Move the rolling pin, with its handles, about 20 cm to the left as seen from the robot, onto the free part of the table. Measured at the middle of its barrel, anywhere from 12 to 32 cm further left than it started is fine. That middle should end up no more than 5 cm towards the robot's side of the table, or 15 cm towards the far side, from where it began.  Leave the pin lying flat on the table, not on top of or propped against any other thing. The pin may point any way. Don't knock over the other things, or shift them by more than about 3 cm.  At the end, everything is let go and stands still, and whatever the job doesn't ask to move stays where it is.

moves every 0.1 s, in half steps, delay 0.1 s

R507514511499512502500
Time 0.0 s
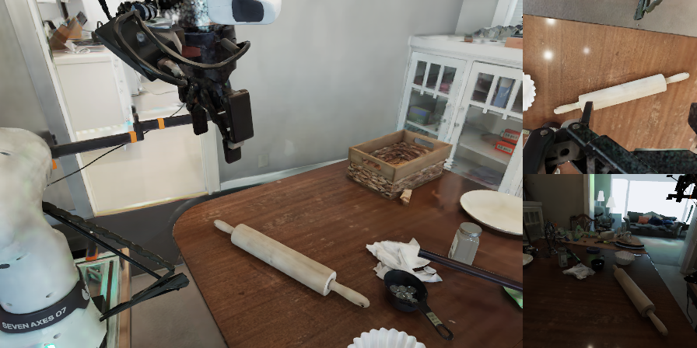C529 R479551359501599517441487580089e360492329

R517530522497522501500
R528550538496534502500
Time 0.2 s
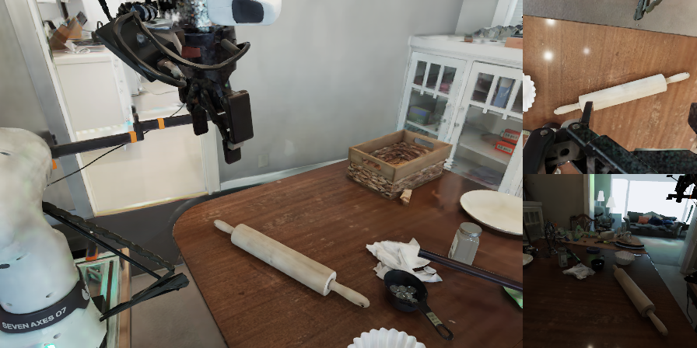C529 R479552360501599517443487581089e360491329

R534564552496540502500
R536566553497540505500
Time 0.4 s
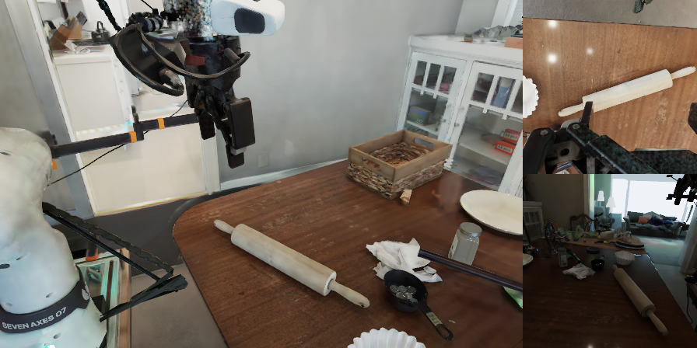C529 R481555363502599515449488585089e361490331

R537570551497540505500
R539572550497542505500
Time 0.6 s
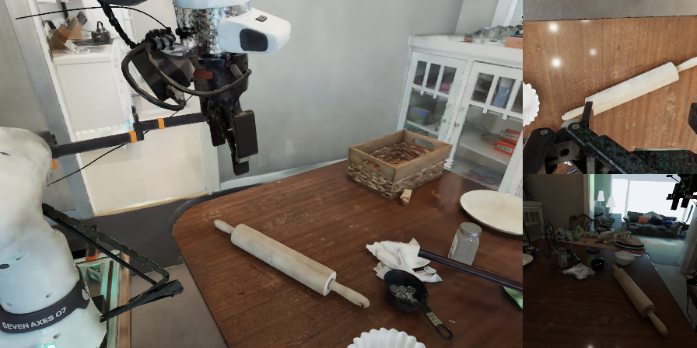C529 R483560367502599514457488590089e364488333

R538566545496540502500
R537570546496542502500
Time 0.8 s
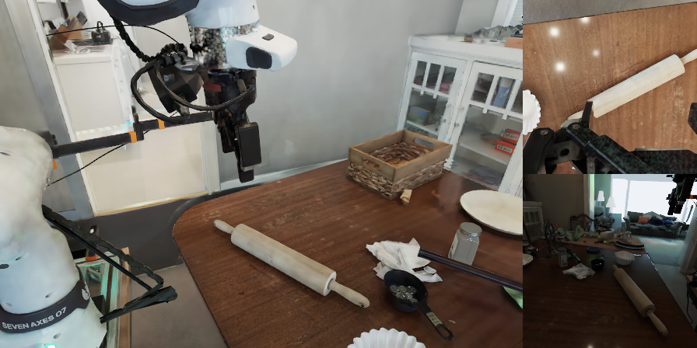C529 R487567371502599513468489594089e368485336

R537572546496542502500
R535568545498540503500
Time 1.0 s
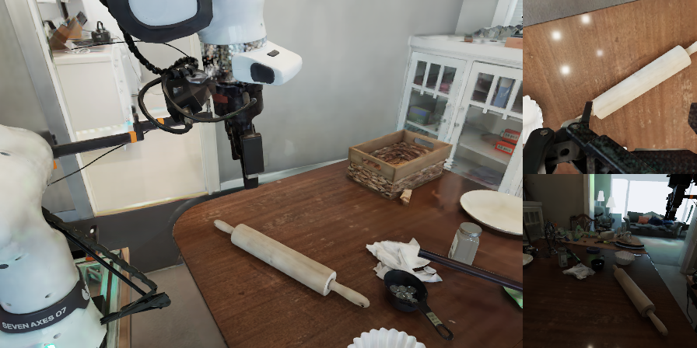C529 R489571374503599511475490596089e371484338

R535572545497542505500
R537574546497544505500
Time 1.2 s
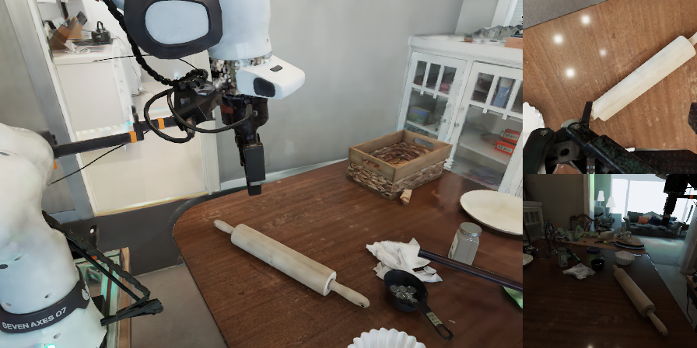C529 R491576377503599510484490598089e375482340

R535572543498540503500
R535576543498540503500
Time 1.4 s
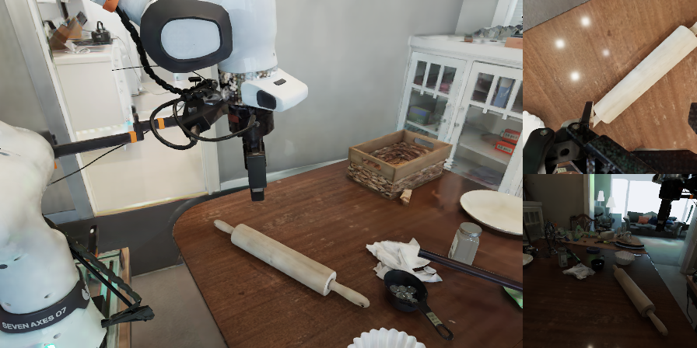C529 R494583382504600509496492600089e381479344

R535578543498542503500
R532574539497540505500
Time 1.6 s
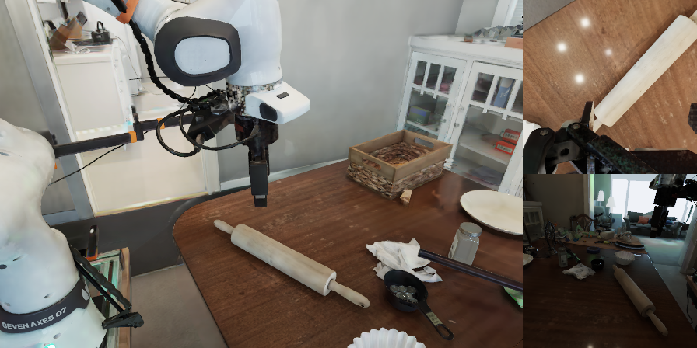C529 R496587384504600508503492600089e385478346

R531578541497542505500
R535580543497542505500
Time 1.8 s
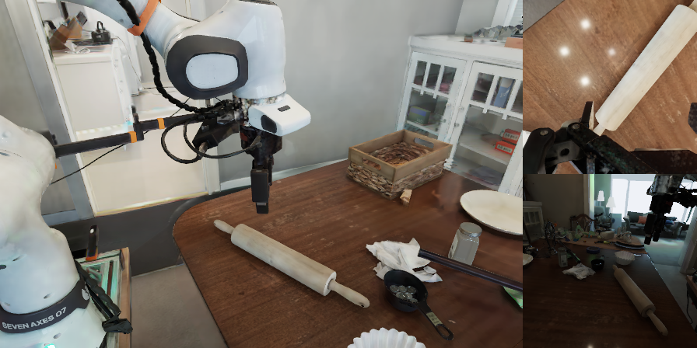C529 R497593386504600506513493599089e391477348

R536574541498540503500
R537578539498542503500
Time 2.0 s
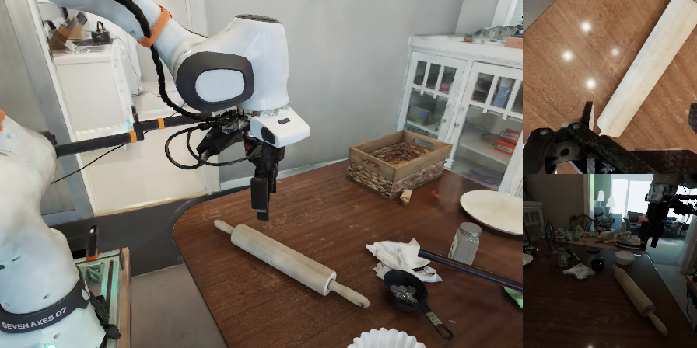C529 R499600390503600505525495597089e398476352

R538580538497542505500
R536578534495540504500
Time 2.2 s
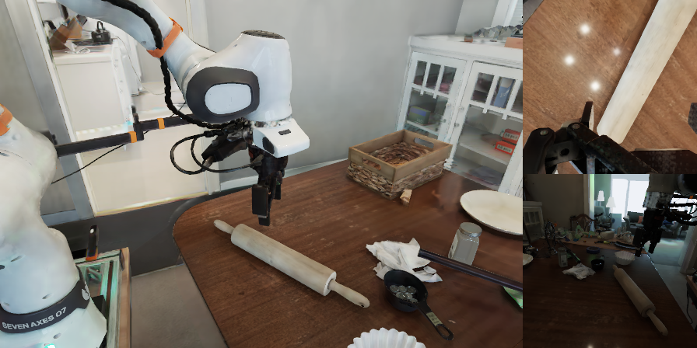C529 R501604392503600504532495595089e403476353

R533574527495538504500
R530564521493534503500
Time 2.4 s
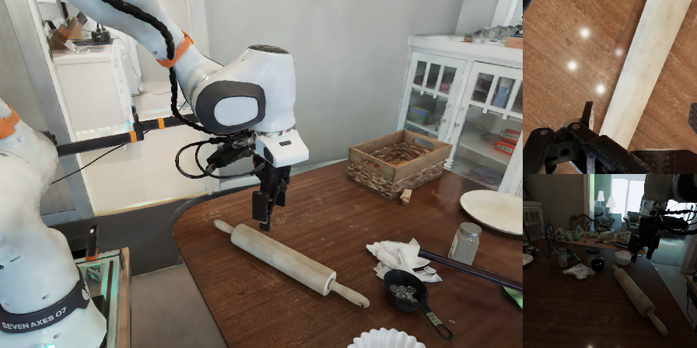C529 R502610394502600504541496591089e410477356

R526552516494530501500
R525542513494526501500
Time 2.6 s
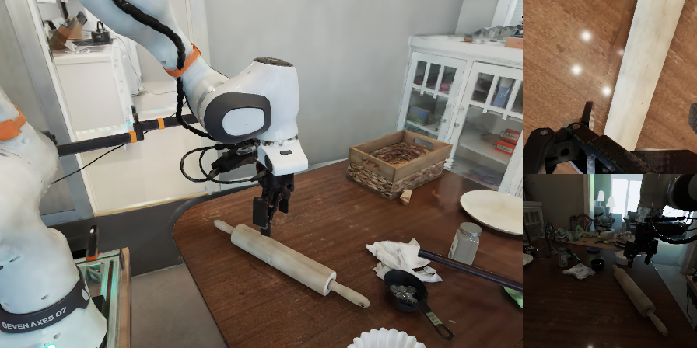C529 R504616396501600502550498587089e417478358

R521530511497520501500
R519524507497518501500
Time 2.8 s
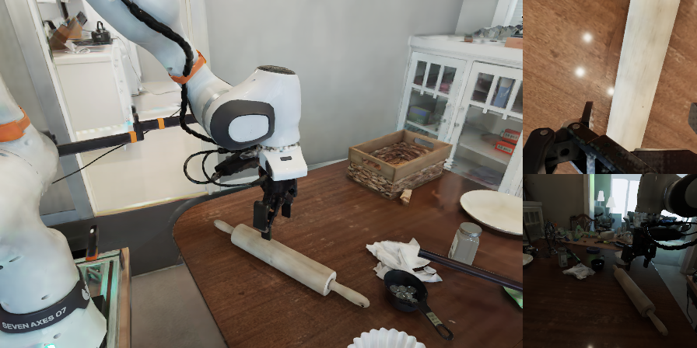C529 R504618397501600502554498584089e419478358

R516520505497516501500
R514518504496514500500
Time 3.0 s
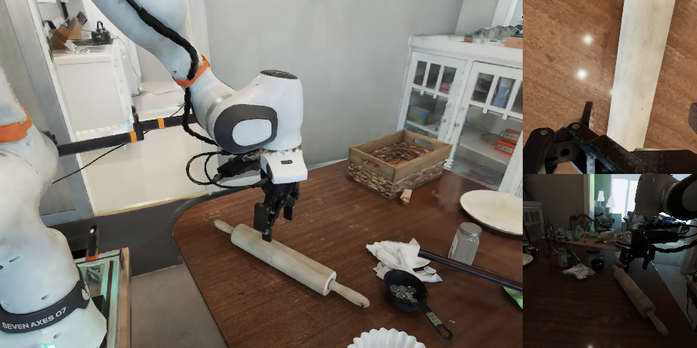C529 R505620397500600502557499582089e422479359

R514518504496514500500
R514518504496514500500
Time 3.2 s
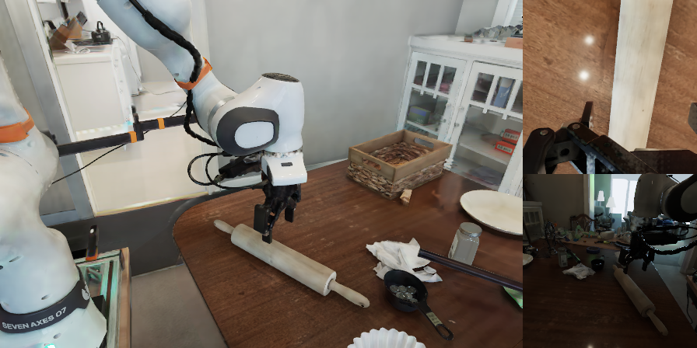C529 R505621398500600501560499580089e424479359

R514516504498512499500
R512510503498508499500
